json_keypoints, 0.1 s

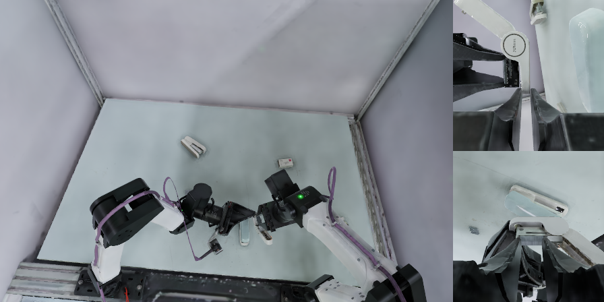R 206 -137 119, 21 11 -97, -91 -34 -24, 24. L 225 -101 95, -19 -96 -20, 17 17 -97, 8. Camera -84 -28 938, 54 2 -84, 7 -100 2
{"right": {"points": [180.9, -150.4, 235.6, 226.3, -129.9, 124.3, 186.5, -144.7, 113.9]}, "left": {"points": [247.1, 14.5, 118.9, 227.1, -98.6, 81.2, 222.2, -103.3, 108.7]}}

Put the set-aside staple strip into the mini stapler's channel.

{"right": {"points": [180.3, -149.9, 232.4, 215.3, -133.1, 118.4, 197.1, -139.9, 113.6]}, "left": {"points": [247.1, 14.5, 118.8, 226.4, -99.2, 85.1, 222.9, -102.6, 104.5]}}
